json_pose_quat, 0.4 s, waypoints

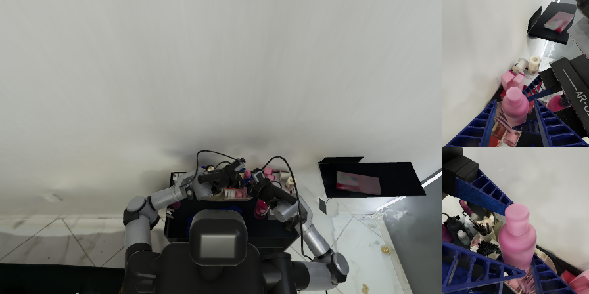R 460 -165 283, 72 56 -42, 61 -79 0, 34. L 459 -166 328, 42 -79 -45, -88 -47 -1, 54. Camera -113 -26 1412, 56 -1 -83, 0 -100 1
{"right": {"position": [0.460, -0.165, 0.283], "rotation": [0.174, -0.797, -0.274, -0.510], "gripper": 0.034}, "left": {"position": [0.459, -0.166, 0.328], "rotation": [0.267, 0.730, -0.440, 0.450], "gripper": 0.054}}

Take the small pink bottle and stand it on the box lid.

{"right": {"position": [0.459, -0.197, 0.280], "rotation": [0.164, -0.806, -0.251, -0.511], "gripper": 0.028}, "left": {"position": [0.441, -0.132, 0.347], "rotation": [0.267, 0.730, -0.439, 0.450]}}
